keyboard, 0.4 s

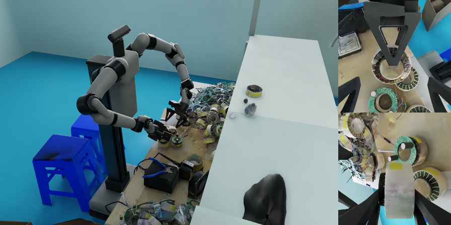R -25 973 1217, 56 63 55, -39 78 -49, 38. L 15 935 1259, -56 63 -53, -69 0 73, 84. Camera 1097, 0 57 83, 100 0 0

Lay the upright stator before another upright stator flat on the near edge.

R> d1 r1 w1 i2 e2 j1 x13 L> d1 r1 s1
